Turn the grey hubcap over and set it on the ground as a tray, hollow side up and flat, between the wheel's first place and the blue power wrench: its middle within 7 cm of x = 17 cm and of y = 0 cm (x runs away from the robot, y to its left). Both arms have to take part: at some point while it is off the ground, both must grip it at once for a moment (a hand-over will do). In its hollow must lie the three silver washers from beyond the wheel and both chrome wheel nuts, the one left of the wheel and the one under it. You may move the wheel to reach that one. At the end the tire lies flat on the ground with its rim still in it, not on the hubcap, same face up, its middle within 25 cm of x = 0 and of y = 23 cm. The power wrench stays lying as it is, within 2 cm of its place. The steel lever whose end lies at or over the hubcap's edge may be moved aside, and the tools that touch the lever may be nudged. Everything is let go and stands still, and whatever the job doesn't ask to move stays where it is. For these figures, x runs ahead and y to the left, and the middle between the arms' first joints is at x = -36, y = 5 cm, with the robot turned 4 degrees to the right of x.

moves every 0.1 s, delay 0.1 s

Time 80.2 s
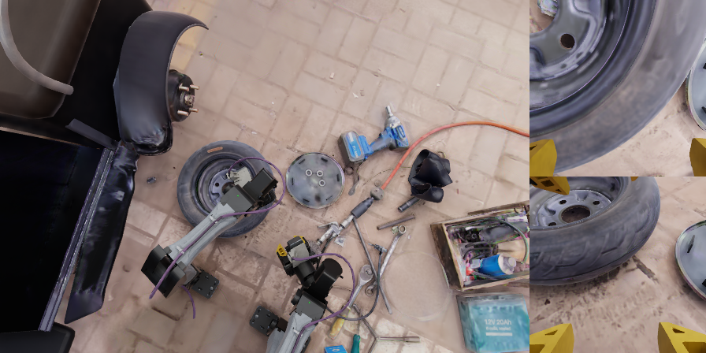C578 R514788258457548577588502548042 L489790290512597520586480547071

L454504485497470498506
L453506483496470498508
L452507480494470499505
L465508484495479500500
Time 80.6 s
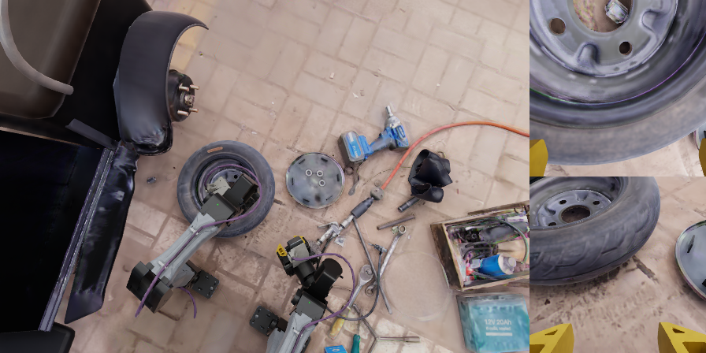C578 R514788258457548577588502548042 L476789286511597521568477569081

L469508484495481500506
L471509484495482499506
L469510483494482499500
L477508486495487499500
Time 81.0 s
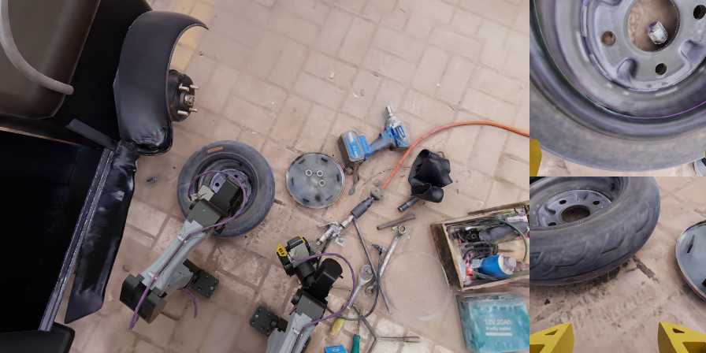C578 R514788258457548577588502548042 L467790282508598520553479582087

L482508487495489500505
L483509487495490500505
L482509487495490500500
L483508488496491499500
